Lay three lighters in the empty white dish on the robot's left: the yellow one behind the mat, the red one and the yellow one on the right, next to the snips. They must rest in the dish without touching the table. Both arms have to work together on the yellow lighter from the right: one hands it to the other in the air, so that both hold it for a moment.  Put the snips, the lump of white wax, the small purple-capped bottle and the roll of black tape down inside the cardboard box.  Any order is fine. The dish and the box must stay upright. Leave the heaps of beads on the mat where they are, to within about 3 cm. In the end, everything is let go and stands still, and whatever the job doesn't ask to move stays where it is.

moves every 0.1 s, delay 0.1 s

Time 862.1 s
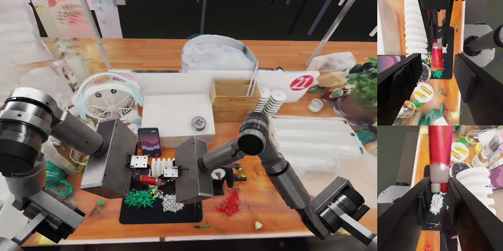C557 R483640289440580498495498600020e578622262 L472624289532595500502499400044e417613273

hold
hold
R499494499500501499490 L500499500500500500494
R498489497500501497490 L500499500500500500494
R496487497500501497490 L500498500
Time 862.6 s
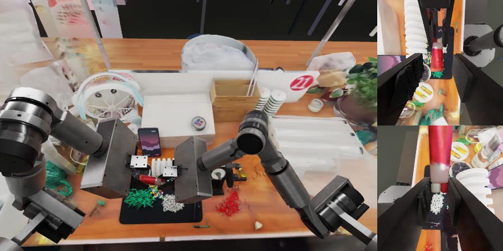C557 R483639289441581499496499600020e577621262 L472624289532595500502499400040e417613273

R496489498
R497490499 L500498500500500500492
R497488500 L500498500500500500492
R498493500 L500499500500500500476e496496503
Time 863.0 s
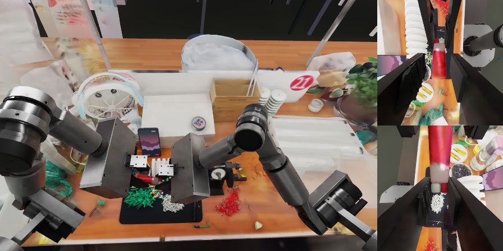C557 R481633288442582499497498600020e574617264 L472623289532595500502499400033e417613273

L500499500500500500477e495497503
L499499500500500501490
L500499500500500500490
L500500500500500500491
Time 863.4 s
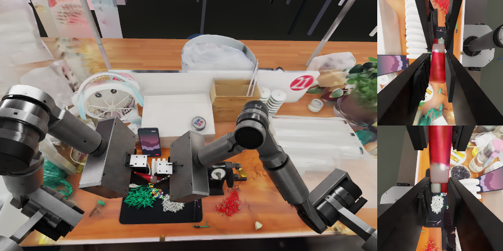C557 R481632289442581499497498600020e573616264 L472623289532595500502499400020e416612274

R500500500500500499519
R500500500500500499519
hold
hold
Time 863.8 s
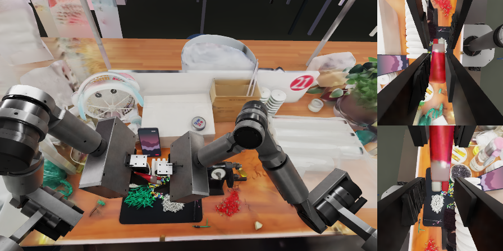C557 R481633288443582499497499600038e573616265 L472623289532595500502499400020e415612274

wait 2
R521487500 L480486500500500491490
R542473500 L460473500500500483490
R529481502 L470481502500499488490
R510493502 L486491501501500495490
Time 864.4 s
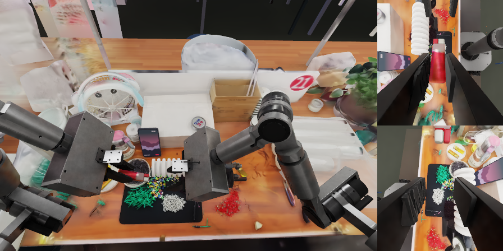C557 R491626288443582499496499600038e577615267 L463616289545589500502499400020e408614273

R505497500 L492494500500500497490
R504498501 L493495501500500497490
R504498501 L493496501500500497490
R504497500 L494497500500500497490
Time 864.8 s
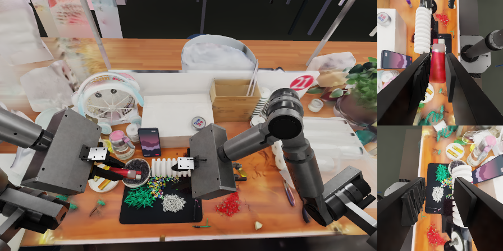C557 R493625288443582499496499600038e578615268 L459614289550587500502499400020e405614273

R503498500 L495497500
R503498500 L495497500500500498490
R503498500 L495497500
R502499501 L496497500500500499490
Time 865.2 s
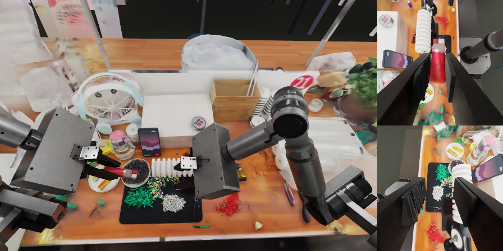C557 R495624288443582499496499600038e579615268 L457612289553585500501499400020e403615272

R502499500 L497497500500500498490
R502499500 L497498500
R502499500 L497498500
R502499500 L497498500500500499490
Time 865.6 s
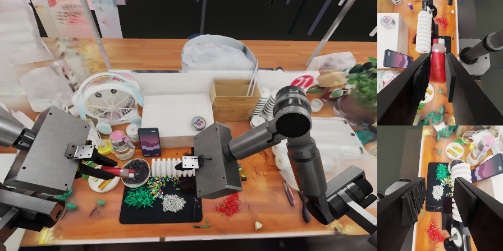C557 R495623288443582499496499600038e579615268 L455611288554584500501499400020e402615272

R501499500 L497499500
R501499500 L498499500500499499490
R501499500 L498498500
R502499501 L498499500e492499500
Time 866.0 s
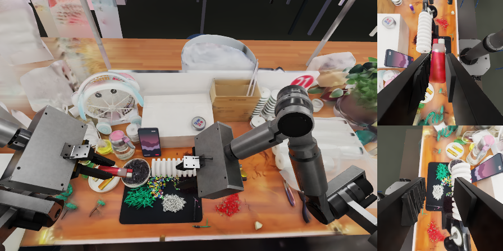C557 R496623288443582499496499600038e579615268 L454611288556583501502500400020e401615272

L498499500500500499490e492500499
R501499500 L497499500
L498499500
R501499500 L499499501500500499490
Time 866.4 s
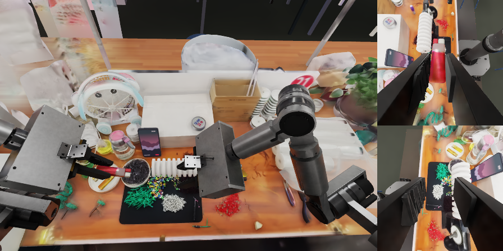C557 R496623288443582499497499600038e579615269 L453610288556583501502499400020e399615272

R502499500 L498499500
L498499500500500499490
R501500500 L498499500
R501500500
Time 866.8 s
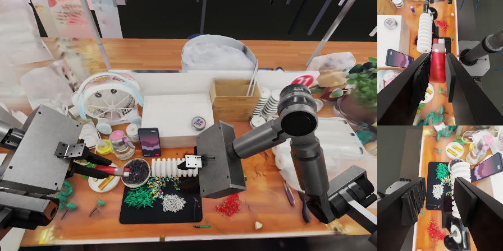C557 R497622288443582499496499600038e580615269 L453610288557582501502499400020e398615272

hold
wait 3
L501502501499499499490e499503498
L506509505497496496490e497512491
L510518511495491493490e495522482
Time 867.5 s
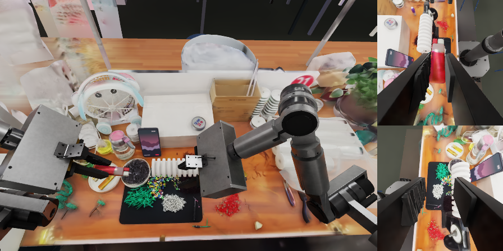C557 R497622288443582499497499600038e580615269 L453610289559581501504499400019e397617270

L509528516493486492490e492530472
L505539521493482491490e490536462
L499548526494479492490e488538453
L488556528495477494490e487536446
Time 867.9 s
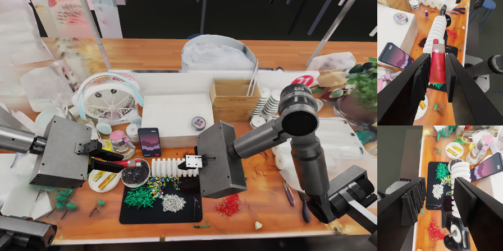C557 R497622288443582499497499600038e580615269 L456623298569572510526489404018e394629256

L475563527497475497494e487533439
L463568522499475501491e488528435
L454568515500477504491e489522435
L448564506501479506491e490515437
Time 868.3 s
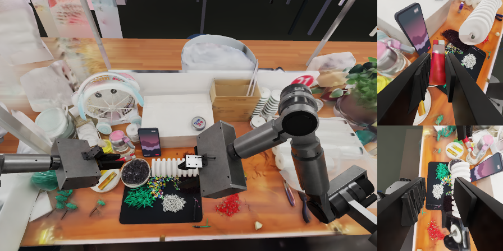C557 R497622288443582499497499600038e580615269 L444649310562570535559487421020e389642231

L446556499502482508490e492509442
L452545494501487509492e494504453
L463533492501491507492e496501465
L478519494501495504491e498500478
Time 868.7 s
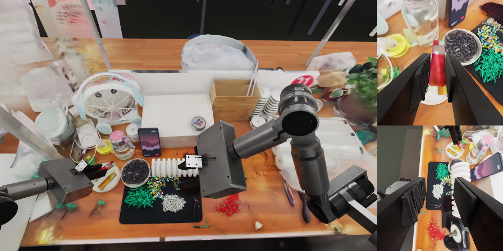C557 R497622288443582499497499600038e580615269 L423671311544574550578497437020e387646210

L492508496500498502491e500500492
L499501499500499500491
hold
hold
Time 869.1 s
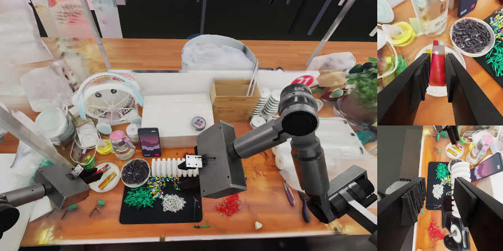C557 R497622288443582499497499600038e580615269 L419674309540575552580499440020e387646205

hold
L499506500
L499512499
L499514498
L499514499e490496495
L500514499499501501490e487496495
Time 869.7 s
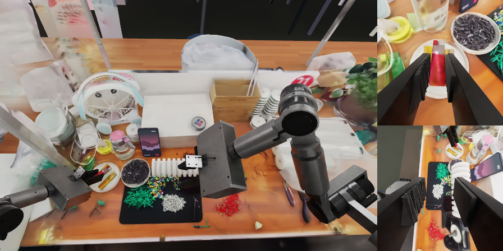C557 R497622288443582499497499600038e580615269 L419678309540575553580499440020e387646203

L498514497
L499507499500500500514
L500502500500500500511
hold
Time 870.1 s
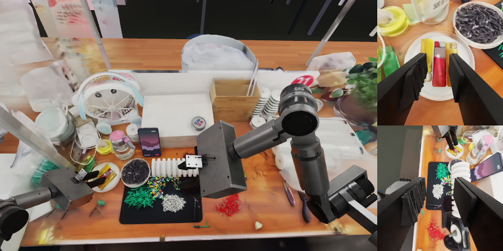C557 R497622288443582499497499600038e580615269 L419683309540576552580499439031e384645201

hold
hold
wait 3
L500490500
L500480500
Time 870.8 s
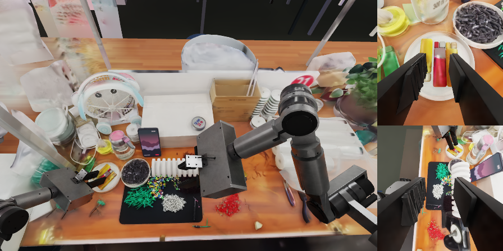C557 R497622288443582499497499600038e580615269 L419682309540576551579499439031e384645202

L500463501500500500520
L500450501500500500520e483493522
L500469503e487495513
L499493502
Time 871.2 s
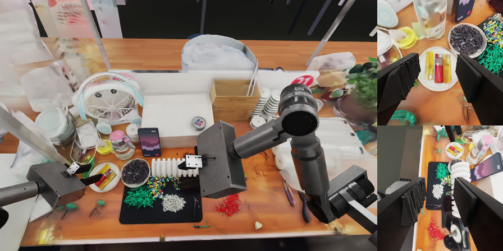C557 R497622288443582499497499600038e580615269 L419667309540576551580499439051e380644208

hold
hold
R499502507500503500500e501500500
R498509527498511501500e505501501
R499518552497521502500e510503502
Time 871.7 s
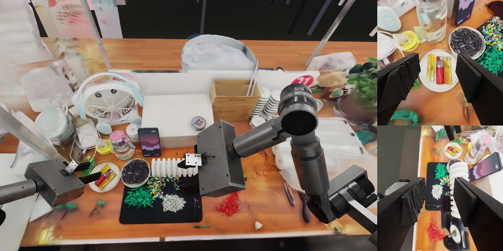C557 R497623292442582501501499600038e580615269 L419666309540576552579499439051e379643209

R506527571497529502500e513505502
R516534582498533502500e515505502
R527540586500533501500e516505502
R536541581501531500500e515504502
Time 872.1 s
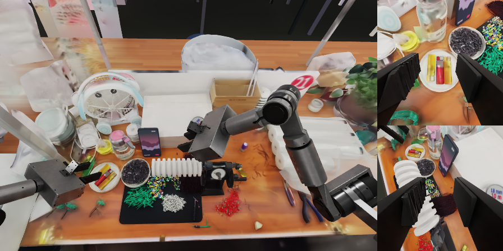C557 R502637330447580529551503586038e586617270 L419666309540576552579499439051e379643209

R540537569502526499500e514503502
R535529552503519499500e511503501
R522517529502511500500e506502500
R509507509500504500500e502501500
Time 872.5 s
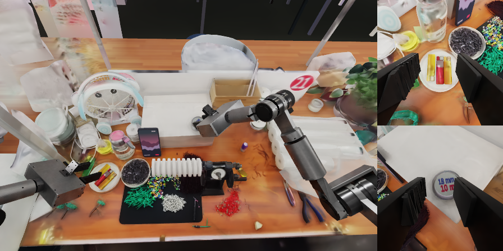C557 R514649352458579545574500568038e591618271 L419666309540576552579499439051e379643209

R502501501
hold
hold
hold
R498505504500500500534
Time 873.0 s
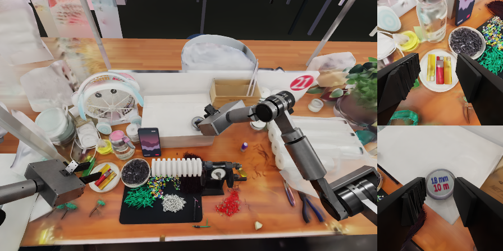C557 R516650353459579546575500566038e591619271 L419666309540576552579499439051e379643209

R496509507500500499534
R495510506500500499507
R496507504
R496508504
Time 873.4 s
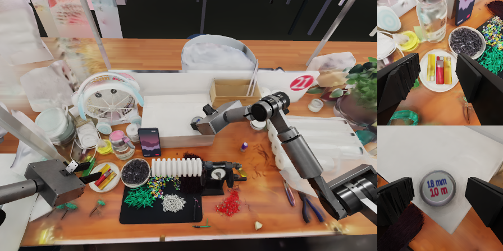C557 R515654356460579546575500566072e590618271 L419666309540576552579499439051e379643209

R495510506
R495510506e489499497
R496507504e490500496
R497503500500500501475
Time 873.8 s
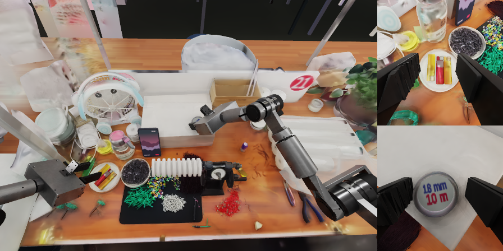C557 R513658358460579546575500566072e587617270 L419666309540576552579499439051e379643209

R499501500500500500475
R500500500500500500487
R500499500500500500487
R500500500500500500487
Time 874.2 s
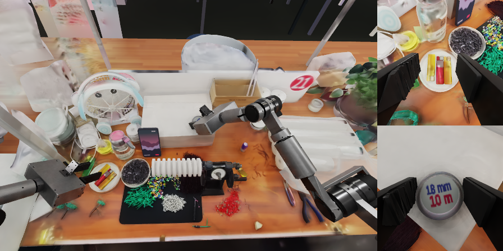C557 R512658359460579546575500566060e587617270 L419666309540576552579499439051e379643209

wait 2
R500490500
R500480500
R513469512502508502490
R527464524504516503490
R531462527504517503490
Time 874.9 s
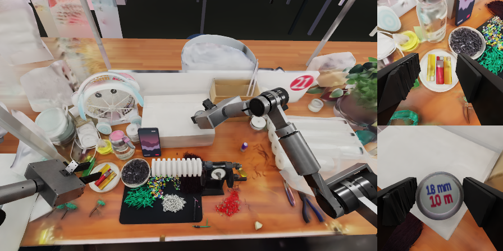C557 R516648362463578551581501559060e587615272 L419666309540576552579499439051e379643209

R531463527504517504490
R531462527505517504490e497490506
R532462526504517503490e494487506
R517479514502510502490
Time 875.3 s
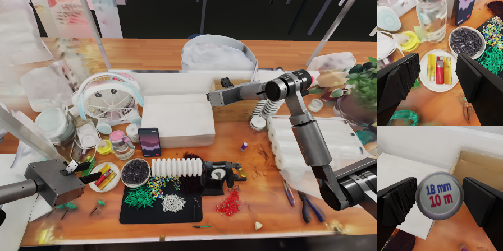C557 R531632374475572564594502535060e588611275 L419666309540576552579499439051e379643209

R502494503
hold
hold
hold
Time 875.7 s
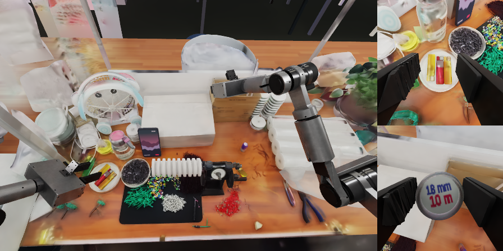C557 R533628376477571566595503530060e587609276 L419666309540576552579499439051e379643209

R510503510500502501490e502500500
R533511530501506502490e504500501
R550519539502508502490e506500500
R540520527500506501490e506501500
R516510509e503500500
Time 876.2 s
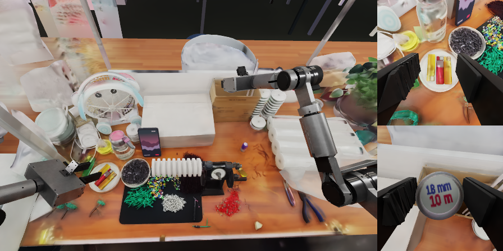C557 R547634389481569569597504522060e589609276 L419666309540576552579499439051e379643209

R503501501
hold
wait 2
R499500501e500500500
R498499502e498499500
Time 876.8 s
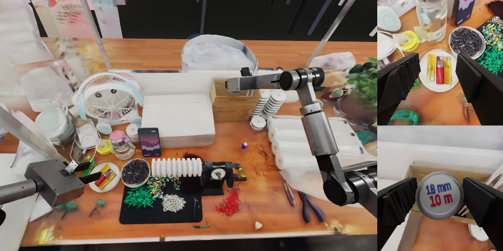C557 R550635390482570569598504521060e589609276 L419666309540576552579499439051e379643209

R499499502e498499500
Re499500500
hold
hold
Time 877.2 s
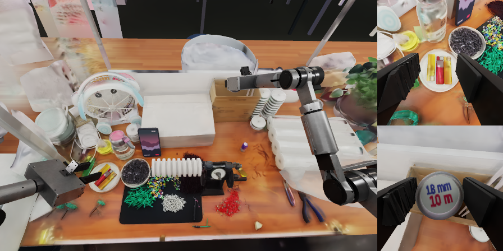C557 R549635391482570569598505521060e589608277 L419666309540576552579499439051e379643209

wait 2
R499508504e501501500
R499527511e502499501
R500540514e503499502
R501534509e503499501
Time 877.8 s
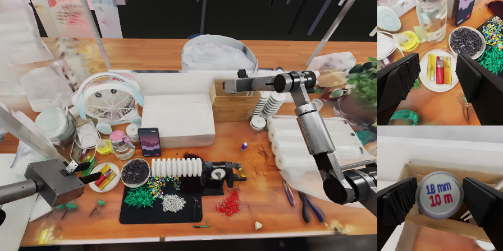C557 R549643394482569570598505521060e589607277 L419666309540576552579499439051e379643209

R501515503e501500500
R500502500
hold
hold
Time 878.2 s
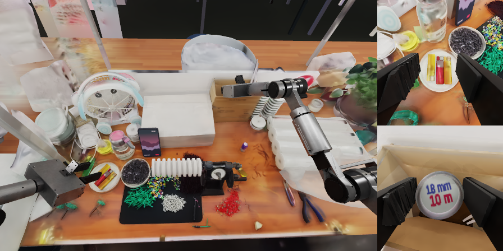C557 R549649395482570569598505521060e589607277 L419666309540576552579499439051e379643209

hold
hold
R500500500500500501514
R500500500500500501512
hold
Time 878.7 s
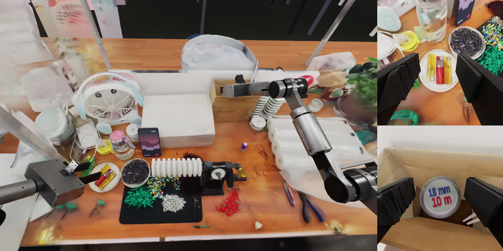C557 R549648395482570569598505521070e589607277 L419666309540576552579499439051e379643209

hold
hold
hold
hold
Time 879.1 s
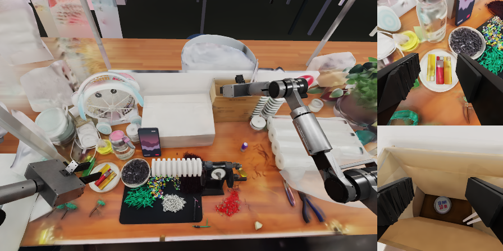C557 R549648395482570569598505521072e590608277 L419666309540576552579499439051e379643209

hold
R505484484
R509468467
R510469460498503500470
R511473457495505499470
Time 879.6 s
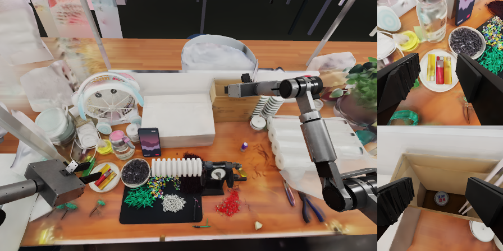C557 R552640386482571569598505520060e591613273 L419666309540576552579499439051e379643209

R505483477498503499493
R501495497
hold
hold
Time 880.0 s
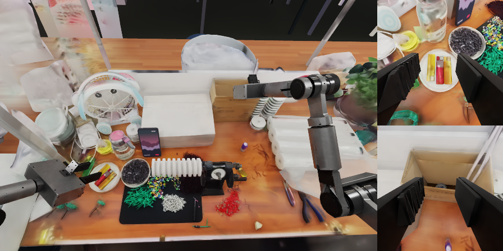C557 R554634378485572567599505516043e590617271 L419666309540576552579499439051e379643209

hold
R502514490497502500500e499507494
R508546464490508499500e498522480
R515575436484514497500e497536465
R519582419481517497500e496540455
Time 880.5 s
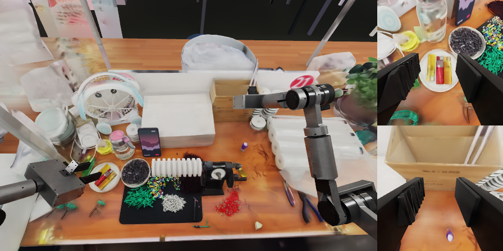C557 R557647367492579560600505506042e589622265 L419666309540576552579499439051e379643209

R518568421483517497500e496533456
R512541446490512498500e498521469
R504516480497504499500e500508487
R501503497
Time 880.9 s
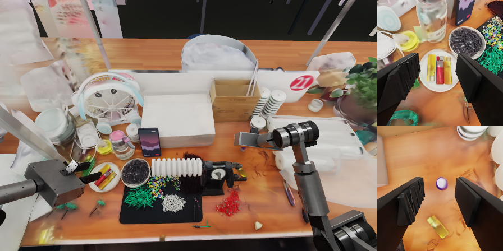C557 R564671340506590543599500485042e588634251 L419666309540576552579499439051e379643209

hold
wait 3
R501506503
R501511505
R502513504
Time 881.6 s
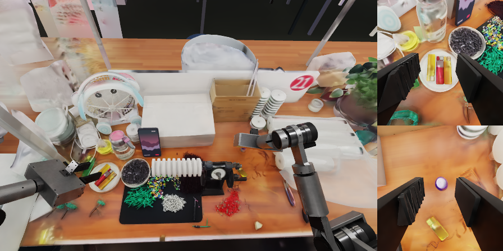C557 R564673340507590544599500485042e589635250 L419666309540576552579499439051e379643209

R502513504e511501505
R502513504e513500506
R503512506
R502511505499500501500
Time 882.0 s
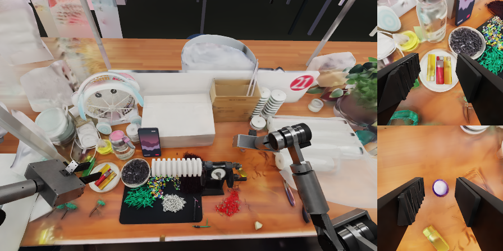C557 R564679342507590544599500485042e592635251 L419666309540576552579499439051e379643209

R501506502499500501466
R501501500500500500466
R500500500500500500492
R500500500500500500493
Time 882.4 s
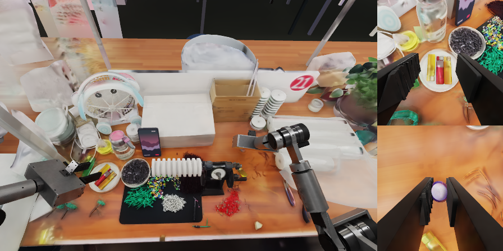C557 R565681343506590543599501485016e593635252 L419666309540576552579499439051e379643209

R500500500500500500493
hold
hold
R500490500
R500480500
